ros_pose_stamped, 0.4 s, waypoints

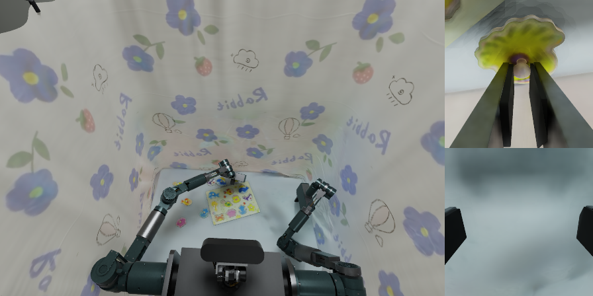R 422 -405 77, -4 5 -100, -100 0 4, 80. L 629 -32 51, 46 -12 -88, 25 97 0, 10. Camera -71 21 1251, 62 3 -79, 5 -100 0
right_pose: {position: {x: 0.4224, y: -0.4049, z: 0.0770}, orientation: {x: -0.707, y: 0.706, z: 0.033, w: 0.005}}
right_gripper: {position: 0.0799}
left_pose: {position: {x: 0.6287, y: -0.0321, z: 0.0510}, orientation: {x: 0.122, y: 0.961, z: -0.031, w: 0.245}}
left_gripper: {position: 0.0104}

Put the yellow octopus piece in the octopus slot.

right_pose: {position: {x: 0.4232, y: -0.4037, z: 0.0788}, orientation: {x: -0.707, y: 0.706, z: 0.033, w: 0.005}}
left_pose: {position: {x: 0.5416, y: -0.0267, z: 0.0590}, orientation: {x: 0.076, y: 0.967, z: 0.018, w: 0.244}}
left_gripper: {position: 0.0000}
